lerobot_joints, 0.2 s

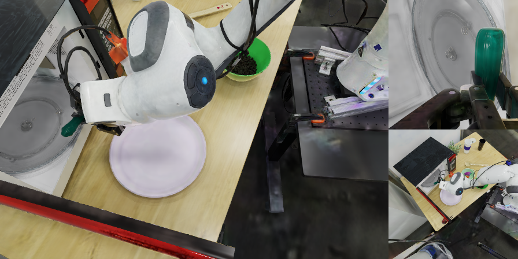R joints 38 35 -18 -99 -83 161 31, 736 279 136, 77 -15 -62, -57 29 -77, 19. Camera 464 547 637, 4 -45 -89, -100 -8 0
{"j1.pos": 38.1, "j2.pos": 35.4, "j3.pos": -18.0, "j4.pos": -98.6, "j5.pos": -83.2, "j6.pos": 161.4, "j7.pos": 31.3, "grip.pos": 21}

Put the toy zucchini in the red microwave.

{"j1.pos": 35.2, "j2.pos": 44.0, "j3.pos": -17.2, "j4.pos": -87.5, "j5.pos": -79.5, "j6.pos": 160.8, "j7.pos": 28.0, "grip.pos": 0}
